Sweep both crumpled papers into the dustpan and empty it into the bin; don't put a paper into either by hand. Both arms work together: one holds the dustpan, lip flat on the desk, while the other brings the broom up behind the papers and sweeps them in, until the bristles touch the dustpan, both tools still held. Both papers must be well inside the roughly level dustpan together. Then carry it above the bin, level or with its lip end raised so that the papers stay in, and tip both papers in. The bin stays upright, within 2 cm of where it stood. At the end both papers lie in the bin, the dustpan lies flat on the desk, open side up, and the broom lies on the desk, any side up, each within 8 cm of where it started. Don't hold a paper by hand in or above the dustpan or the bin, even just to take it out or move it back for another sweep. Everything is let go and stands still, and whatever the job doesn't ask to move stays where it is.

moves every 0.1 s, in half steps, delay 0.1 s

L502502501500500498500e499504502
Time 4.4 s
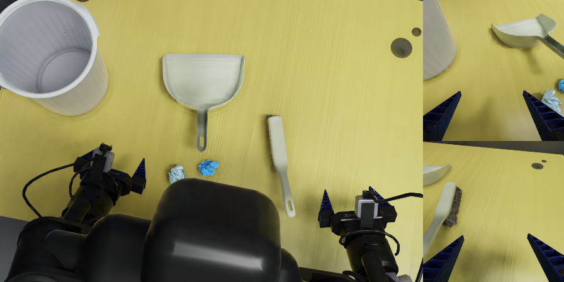C580 R583799277494557582600499508104e589717166 L450804300526559576595500468103e415738187

L512506507496500493500e495512514
L526514514490498486500e490526527
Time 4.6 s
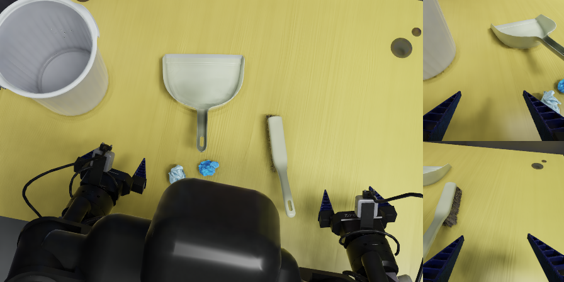C580 R583799277494557582600499508104e589717166 L452804301528560575595495469103e415740189

L536520520485498481500e486538543
L549522525482500478500e483546558
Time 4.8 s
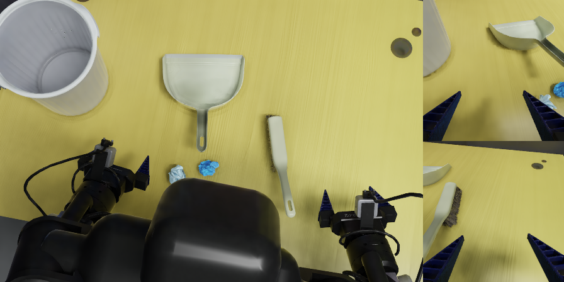C580 R583799277494557582600499508104e589717166 L455806302531561573595488470103e414743192

L559522531477500475500e480552573
L566520536473500474500e482556587
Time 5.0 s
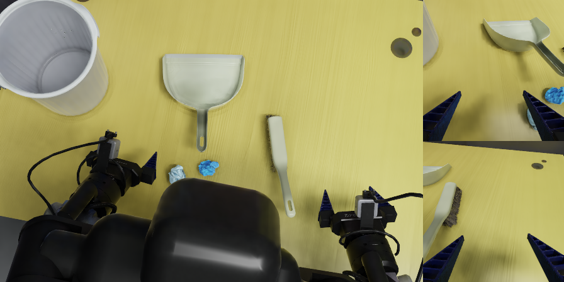C580 R583799277494557582600499508104e589717166 L461808305536564568593477472103e412748199

L570512537471500474500e485554598
L570506537468500477500e487548608
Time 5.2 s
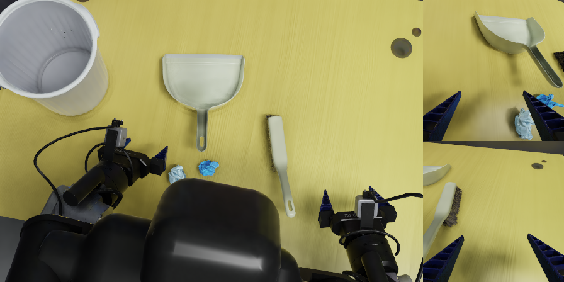C580 R583799277494557582600499508104e589717166 L468810309543567561590464476103e410753209

L568498535467502481500e491542617
L562490536468502487500e495532625
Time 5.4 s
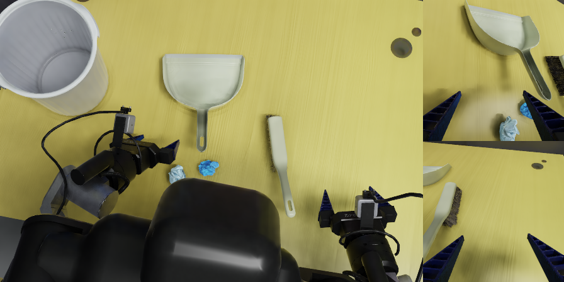C580 R583799277494557582600499508104e589717166 L475810312548571551587455481103e409758221

L555482534467500491500e499522626
L546474530468500495500e506510626
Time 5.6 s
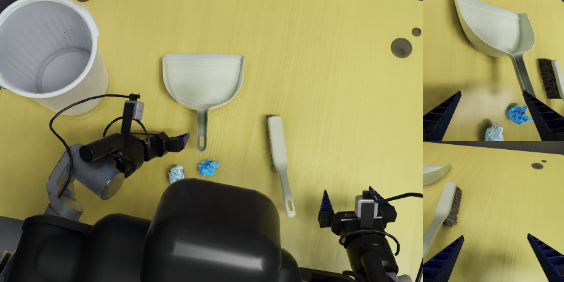C580 R583799277494557582600499508104e589717166 L482807315551576540585449489103e409760236

L536466528471500501500e509500621
L525462527474498504500e511490615
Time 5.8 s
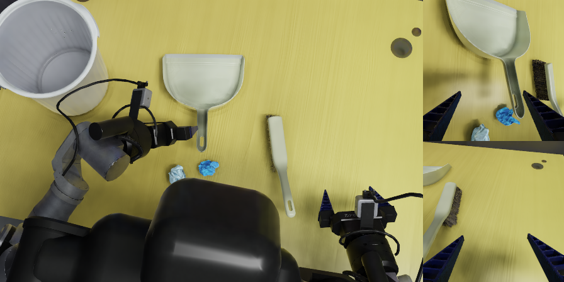C580 R583799277494557582600499508104e589717166 L485805317551579533585448494103e410760245

L519458526477498506500e513482606
L509458522480498509500e515478595
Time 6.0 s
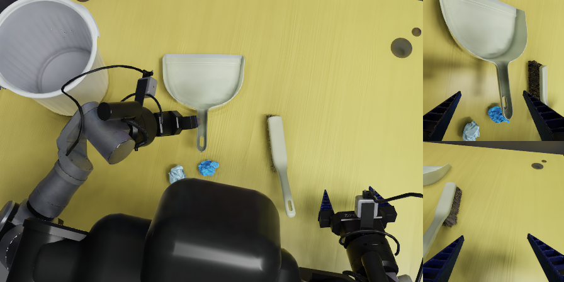C580 R583799277494557582600499508104e589717166 L487801319549583526586449499103e411759256

L505460519484496510500e515476581
L502466516490496509500e511478563
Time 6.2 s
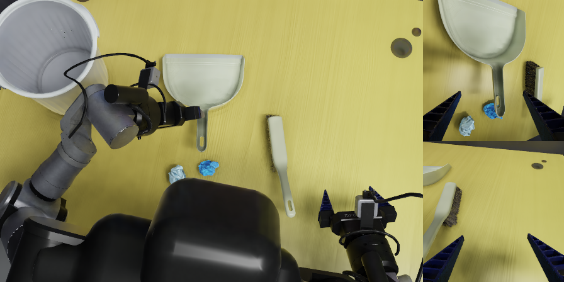C580 R583799277494557582600499508104e589717166 L488796321546586522588452504103e412757264

L499474513492498508500e509482545
L498486507495498505500e507488527
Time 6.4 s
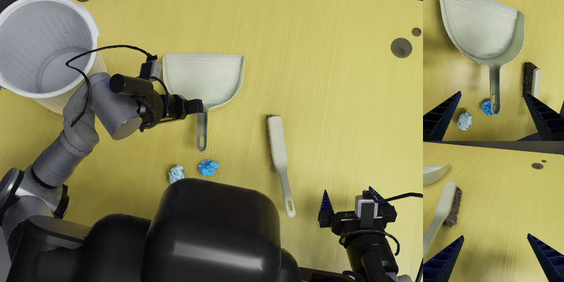C580 R583799277494557582600499508104e589717166 L488794322544588519589455506103e413755269

L499494504e500496510
hold
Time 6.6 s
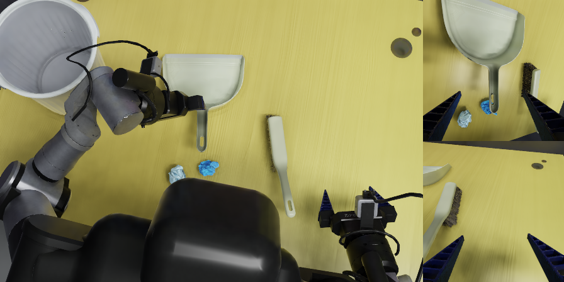C580 R583799277494557582600499508104e589717166 L488793322543588519589455507103e414754271

hold
hold
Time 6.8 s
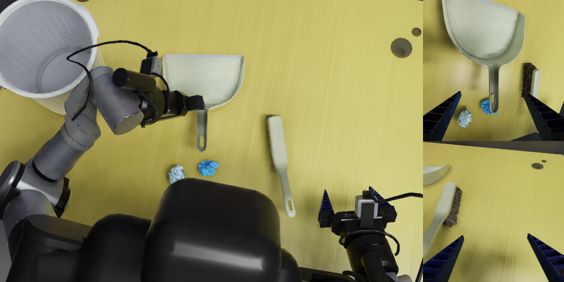C580 R583799277494557582600500508104e589717166 L488793322543588519589455507103e414754271

hold
R495496503496500501500
R487492507491498504500
R473478517483496508500
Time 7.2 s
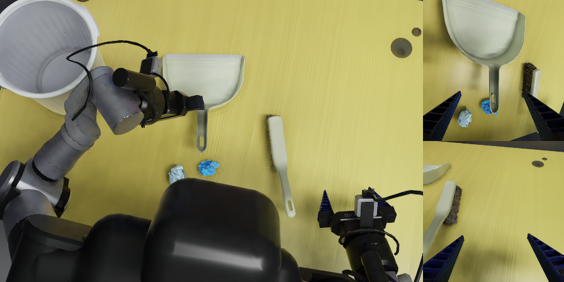C580 R582798278493559580600501508104e592716168 L488793322543588519589455507103e414754271

R464470521476496510500
R456462529472494513500
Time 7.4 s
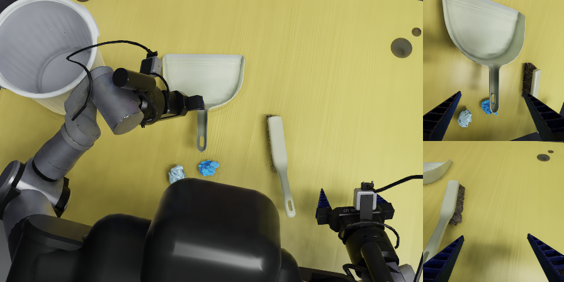C580 R578796279490567574599506508104e597714173 L488793322543588519589455507103e414754271

R454460530472492513500
R459466526472492513500
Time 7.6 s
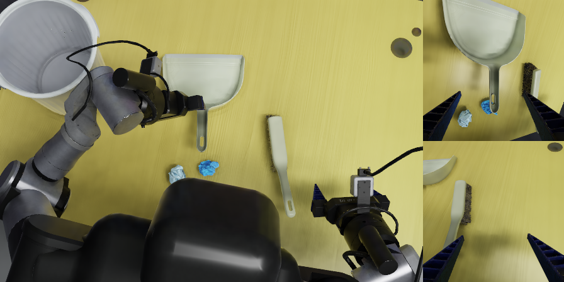C580 R574793281484574566599513509104e605710181 L488793322543588519589455507103e414754271

R461474520472492513500
R472488511470494511500
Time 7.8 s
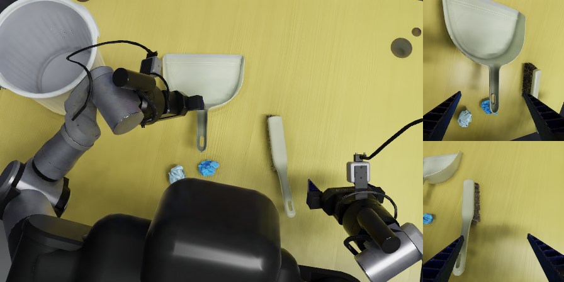C580 R569790283478579557598520509104e611705192 L488793322543588519589455507103e414754271

R478500501470494511500
R481504498470494511500
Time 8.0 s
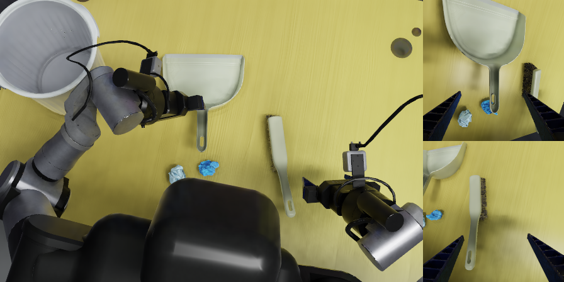C580 R566790283473584547596526509104e614702201 L488793322543588519589455507103e414754271

R483506498468494514500
R484506500470496513500
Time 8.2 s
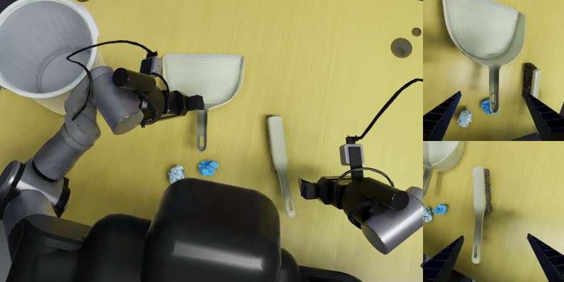C580 R564791282468588535595532508104e616702207 L488793322543588519589455507103e414754271

R482508500470496513500
R479508499470496513500
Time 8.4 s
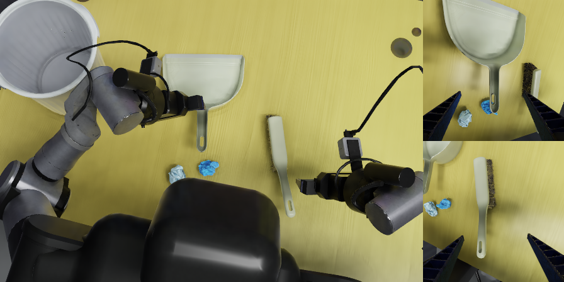C580 R562792281463590525593537505104e616706212 L488793322543588519589455507103e414754271

R484506500474496512500
R488504501481498509500
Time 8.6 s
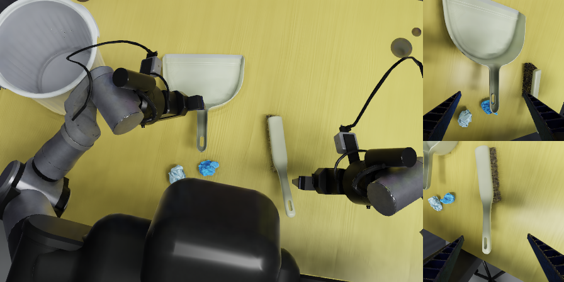C580 R560792281458590515591542503104e615711216 L488793322543588519589455507103e414754271

R490504500485498506500
R489502498487498505500
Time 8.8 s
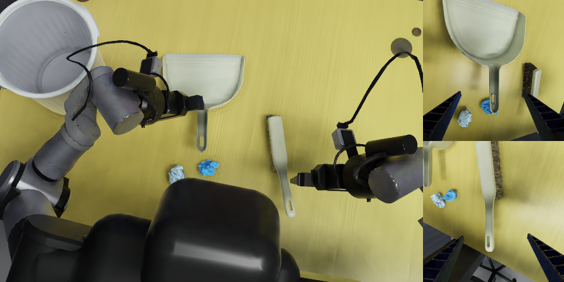C580 R559793280457590510590544501104e615714220 L488793322543588519589455507103e414754271

R492502500487498507500
R492504500487498507500
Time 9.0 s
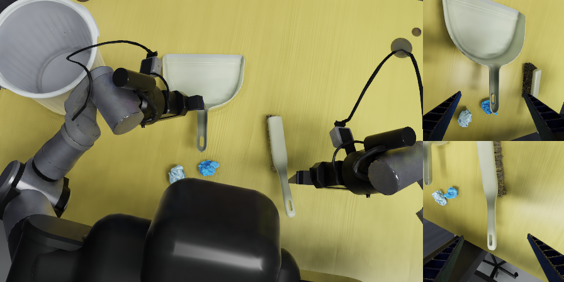C580 R558793280454589504589546499104e614717223 L488793322543588519589455507103e414754271

R494504499491500504500
R494502499492500502500
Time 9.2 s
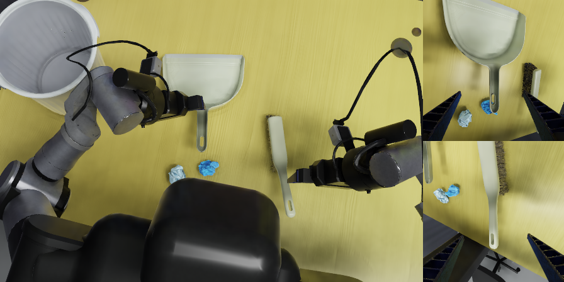C580 R557793280453588502588547498104e613718224 L488793322543588519589455507103e414754271

R493502498491498504500
R496502499495498503500
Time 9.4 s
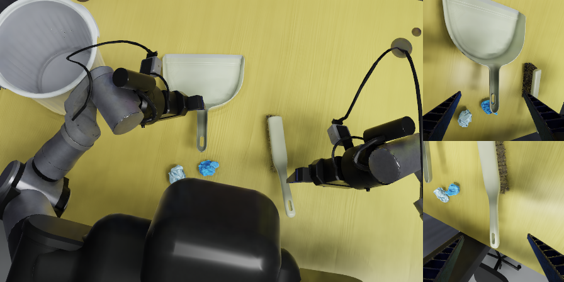C580 R556793280452587499587548497104e613719225 L488793322543588519589455507103e414754271

hold
hold
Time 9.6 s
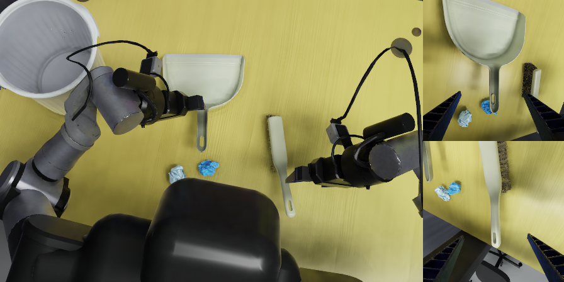C580 R556793280451587498587549497104e613719226 L488793322543588519589455507103e414754271

hold
R496506501500500500460 L504508501500500500460
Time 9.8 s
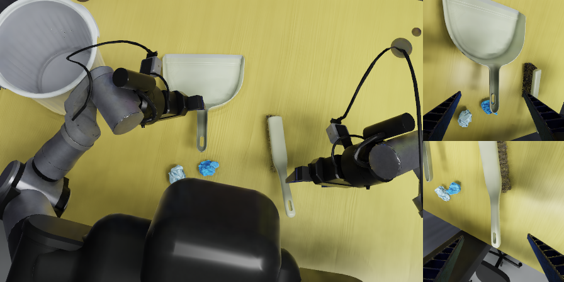C580 R556793280451587498587549497104e613719226 L488793322543588519589455507103e414754271

R494512499500500500460 L508516500500500500460
R485526499498500500464 L518532500500500500472
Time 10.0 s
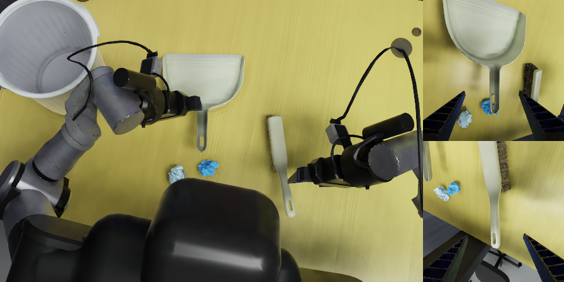C580 R555795280451587498587548497066e612721226 L489795323542588520589456507067e415755271

R482536500498500500483 L527546500500500500491e507506496
R475540500500500500485 L530554497498500500489e511508495
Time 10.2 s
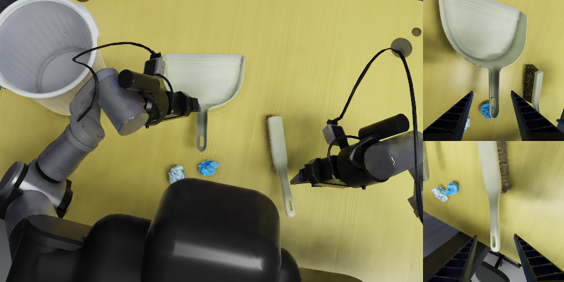C580 R553799280452587498587548497053e611724227 L492800323543588519589455507060e416755270

R478540501500502500490 L528554497500500500490
R477540499500500502495 L529546499500500498495
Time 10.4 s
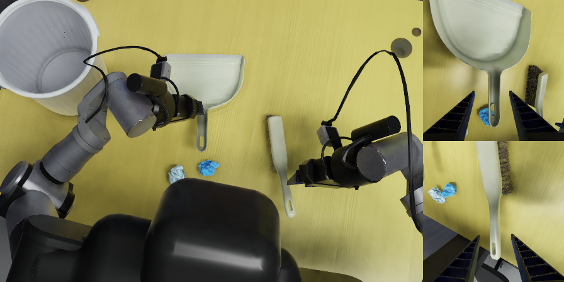C580 R552802280452587498587548497047e610726228 L494804323543588520589455507054e417756270

R479540499 L522544497
R479538497 L518540500
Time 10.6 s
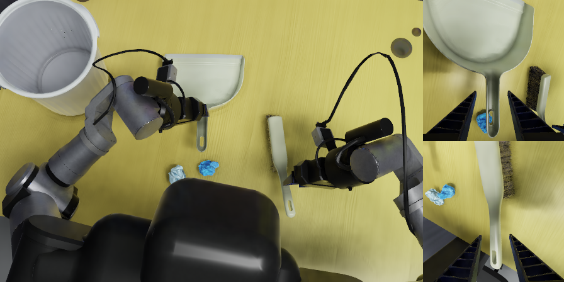C580 R550806280451587498587549497046e608728228 L496808323543588520589455508053e419757269

R479536499 L518536500
R485526499 L512526499
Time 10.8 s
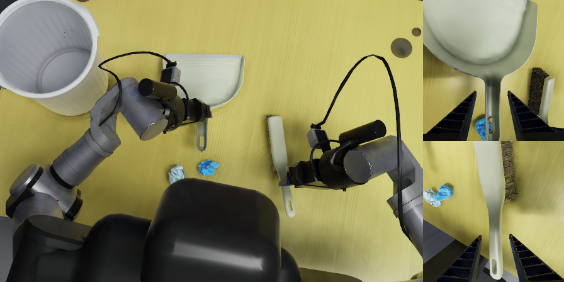C580 R548810280451587498587549497046e607731228 L498812323543588519589455508053e420758269

R489516498 L508518500
R496508501500502500460 L504508501500500500460
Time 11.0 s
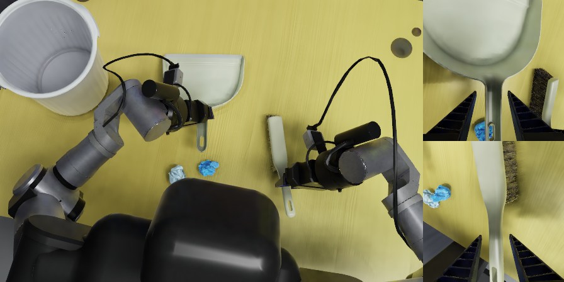C580 R547812280451587498587549497046e606732229 L499814323543588519589455508053e421758268

R498502500498502500460 L502502500500500500460
R500500500500500500467 L502498500502500500461
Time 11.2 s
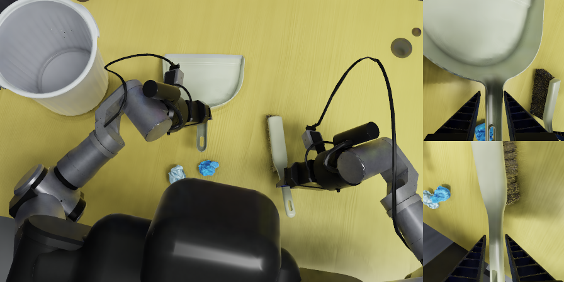C580 R546812280451587498587549496022e606732229 L499814323543588519589455508026e421758268

R500500498500500500479 L502500500502500500476
R500500498500500500479 L504498499500500500476
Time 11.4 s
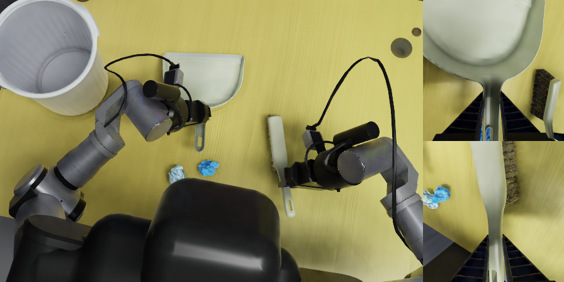C580 R546812280451587498587549497022e606732229 L499814323542588519589455508026e421758268

R500500500500500500479 L504498499500500500476
R500492500 L502486500
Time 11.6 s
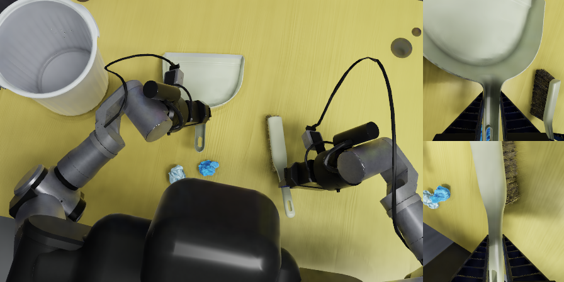C580 R546812280451587498587549497022e606732229 L499814323542589519589456508026e421758268

R500484500 L500474502
R500468502 L503450503
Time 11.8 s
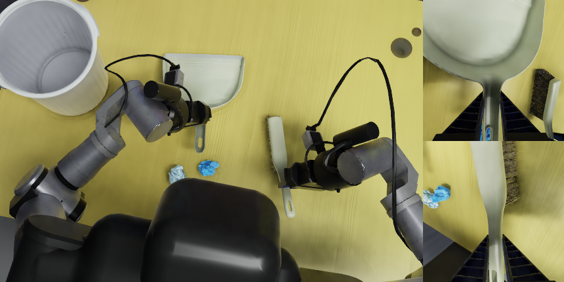C580 R546811280451587498587549496022e607732229 L499813322542589519589456508026e421758269

R500456502 L503432503
R499462504 L503440505
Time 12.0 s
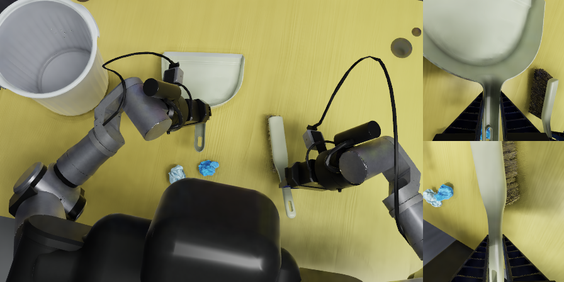C580 R546806280451587498587549496022e608730229 L499805322542589519589456509026e421757271

R499472502 L503456505
R500486502 L500478502
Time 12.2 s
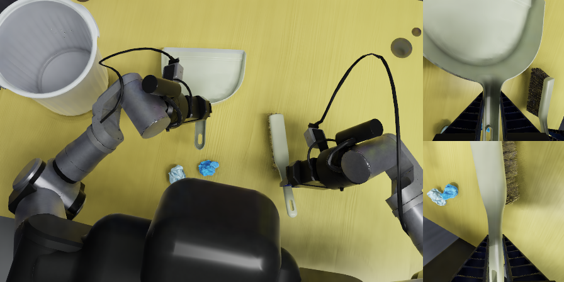C580 R546804280451587498587549496022e608729229 L499802322542589519589456509026e421756272

R500494502 L500490502
L500498502
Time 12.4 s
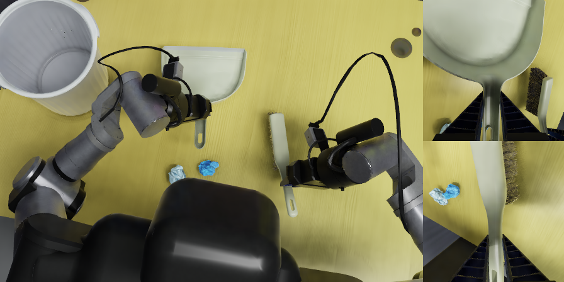C580 R546803280451587498587549496022e608728229 L499801323542589519589456508026e421756272

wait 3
L496498499e498500499
L484502492498504500490e489502490
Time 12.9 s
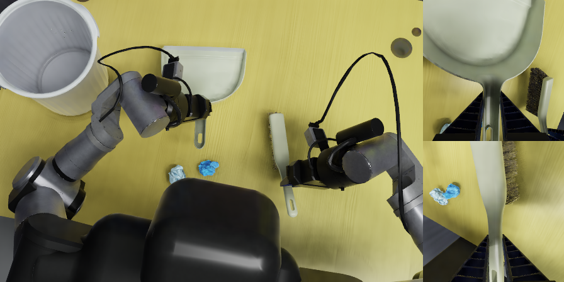C580 R546803280451587498587549497022e608728229 L499801323543588519589455508026e421756272

L467508481496508501490e479504480
L450512473496512499490e468506469
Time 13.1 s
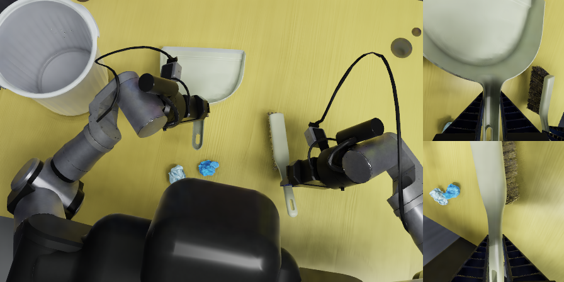C580 R546803280451587498587549497022e608728229 L496802321543589517589456506026e419757270

L436514464496514499490e459506456
L421514455496516499490e452504448
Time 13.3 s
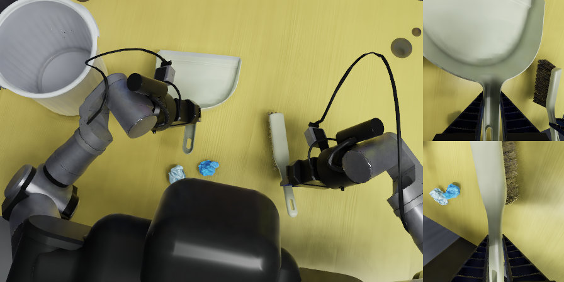C580 R546803280451587498587549497022e608728229 L490803317544589513589455501026e415757266

L413510445496520499490e446500439
L403506439498522500490e442494432
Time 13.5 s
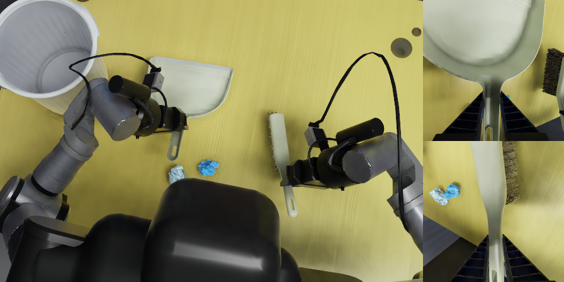C580 R546803280451587498587549497022e608728229 L481804312546589508589455495026e410757260

L399502432500524500490e441488426
L397498424500528500490e442482421
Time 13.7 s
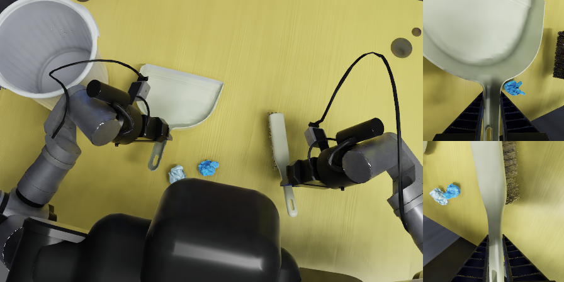C580 R546803280451587498587549497022e608728229 L471805305546588504588454487026e404756253

L398492418502530500490e444474421
L399484415502532500490e446466420
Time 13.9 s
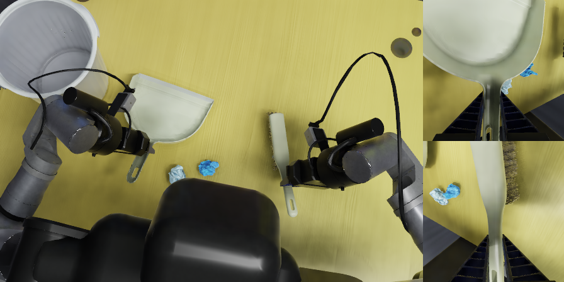C580 R546803280451587498587549497022e608728229 L461804296547588499585454476026e398753245

L404478410502536501490e449458424
L413474412504536501490e454452427
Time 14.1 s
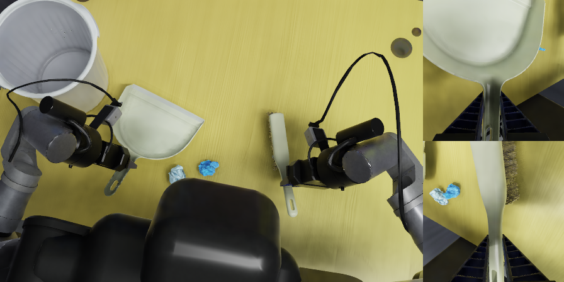C580 R546803280451587498587549497022e608728229 L451802287547588493581454464026e393749237

L421470412504536501490e458448430
L428468414502536501490e464448437
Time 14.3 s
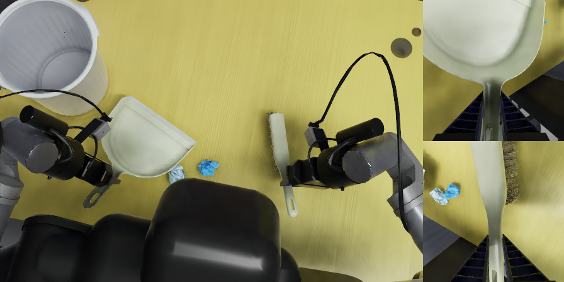C580 R546803280451587498587549497022e608728229 L443798278546588489575455452026e388744230

L440466420502536501490e471448447
L450468428502534501490e475450455
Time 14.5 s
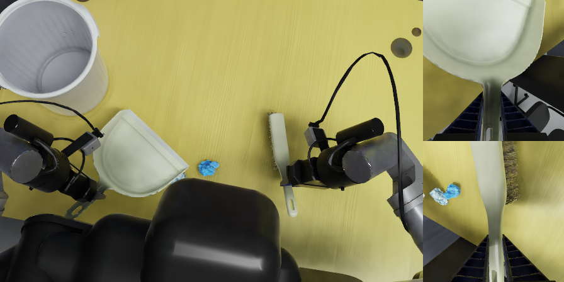C580 R546803280451587498587549497022e608728229 L437795270544588483568455442026e385739224

L460470436500530500490e481456463
L469474448498526500490e485462473
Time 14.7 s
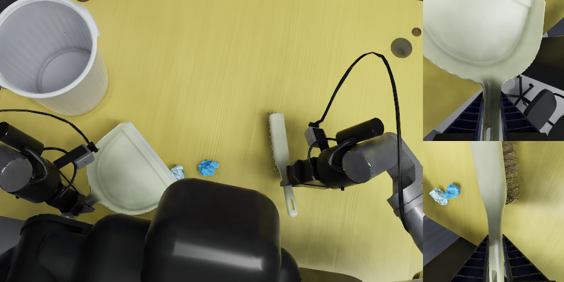C580 R546803280451587498587549497022e608728229 L432792263542588479561455435026e383735221

L477482462500518500490e489472482
L487488479500510500490e495482487
